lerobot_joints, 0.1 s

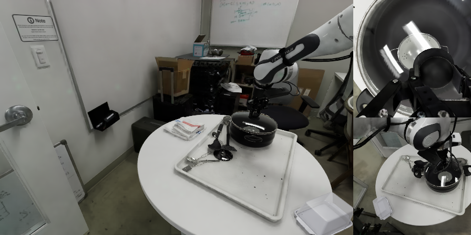R joints -17 63 -10 -69 12 134 -5, 695 -310 161, 3 -2 -100, 41 91 0, 46. Camera 411 603 593, 62 -63 -46, -72 -70 -1
{"j1.pos": -17.3, "j2.pos": 63.3, "j3.pos": -9.8, "j4.pos": -68.7, "j5.pos": 12.0, "j6.pos": 133.7, "j7.pos": -4.6, "grip.pos": 52}

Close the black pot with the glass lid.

{"j1.pos": -17.1, "j2.pos": 62.9, "j3.pos": -9.8, "j4.pos": -69.9, "j5.pos": 11.9, "j6.pos": 134.0, "j7.pos": -4.6, "grip.pos": 6}
